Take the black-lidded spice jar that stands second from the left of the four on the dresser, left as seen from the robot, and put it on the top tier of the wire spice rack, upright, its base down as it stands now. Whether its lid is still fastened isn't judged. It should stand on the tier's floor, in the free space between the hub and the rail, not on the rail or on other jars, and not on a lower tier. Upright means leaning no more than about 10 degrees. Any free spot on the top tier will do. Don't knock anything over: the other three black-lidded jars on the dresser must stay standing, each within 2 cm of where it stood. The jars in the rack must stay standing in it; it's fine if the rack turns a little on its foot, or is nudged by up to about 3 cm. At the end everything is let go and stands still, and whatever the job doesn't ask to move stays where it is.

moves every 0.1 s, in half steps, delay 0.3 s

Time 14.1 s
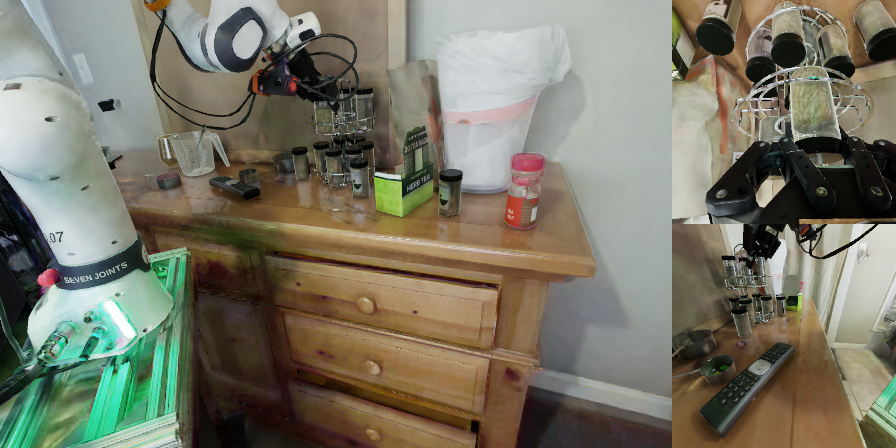C527 R492535481544576548427498569043e399432382

R502504493
R500504494
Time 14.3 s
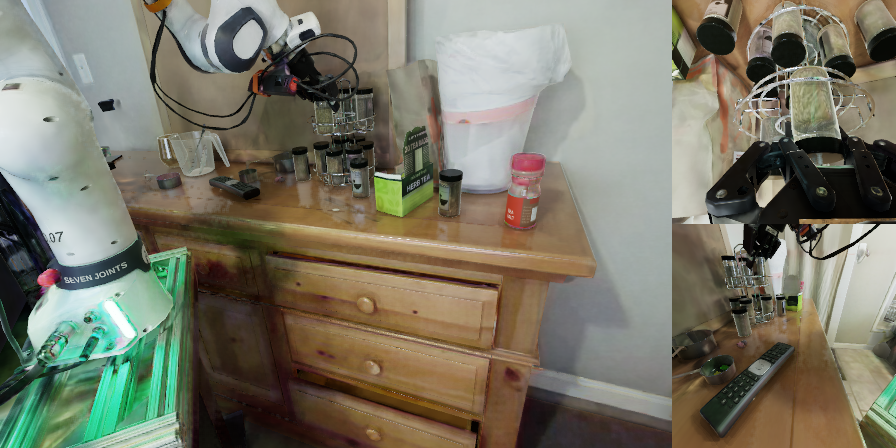C527 R493535481544576548427499569043e399432382

R500504494
R500504494
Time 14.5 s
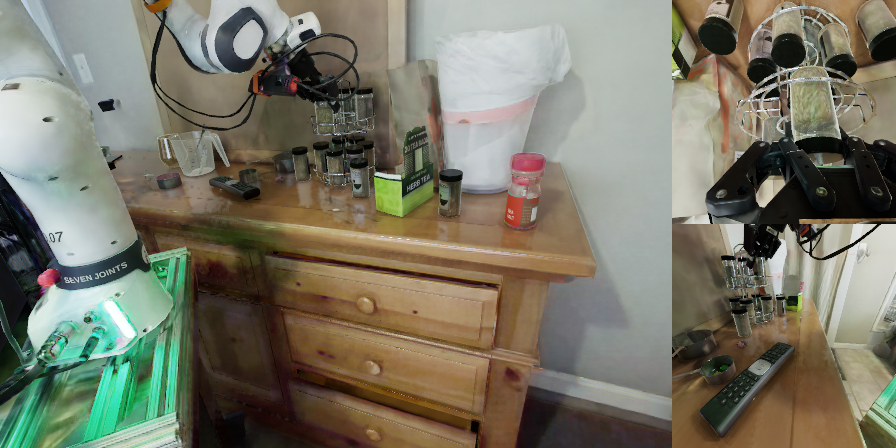C527 R493535481544576548427499569043e399432382

R499504496
R499504496
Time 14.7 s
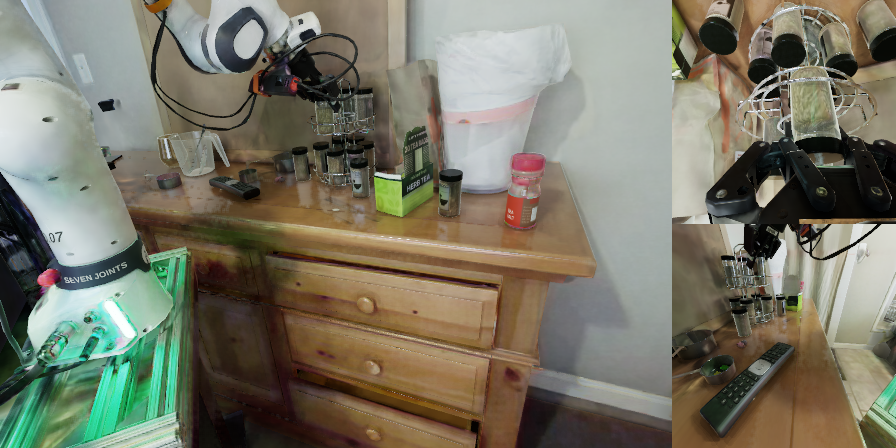C527 R493535481544576548427499569043e399432382

R499504496498500501523
R499504496498500501523
